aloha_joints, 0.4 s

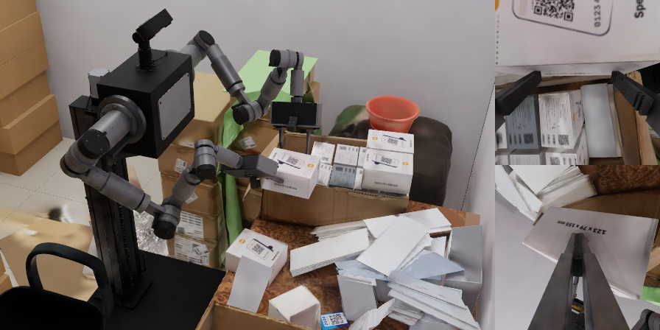R joints 137 -108 -85 -104 17 111 115, 463 -69 276, 53 57 -62, -84 31 -44, 0. L joints -141 -115 111 -94 -24 126 42, 466 78 275, 12 -45 -89, -99 1 -15, 79. Camera 872 -1473 1331, -28 78 -56, 94 34 0
[-2.459, -2.010, 1.932, -1.639, -0.422, 2.191, 0.740, 0.86, 2.396, -1.890, -1.485, -1.820, 0.302, 1.931, 2.009, 0.00]

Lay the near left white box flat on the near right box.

[-2.441, -2.052, 1.971, -1.635, -0.414, 2.168, 0.734, 0.87, 2.369, -1.867, -1.457, -1.906, 0.325, 1.989, 2.009, 0.00]
